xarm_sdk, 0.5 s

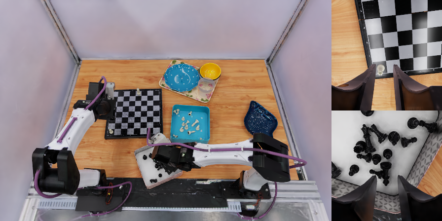R 97 13 55, 34 32 -88, 71 -71 1, 32. L 299 283 115, 53 -4 -85, -7 -100 0, 25. Camera -169 11 958, 51 2 -86, 2 -100 -2
right.set_servo_cartesian([96.7, 12.8, 55.2, 179.1, -28.0, 45.3])
right.set_gripper_position(312)
left.set_servo_cartesian([299.2, 283.4, 114.6, 180.0, -32.1, -4.3])
left.set_gripper_position(251)

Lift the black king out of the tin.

right.set_servo_cartesian([101.5, 19.1, 39.7, 179.2, -29.1, 44.9])
right.set_gripper_position(310)
left.set_servo_cartesian([428.5, 207.0, 118.0, 180.1, -27.9, -7.8])
left.set_gripper_position(253)
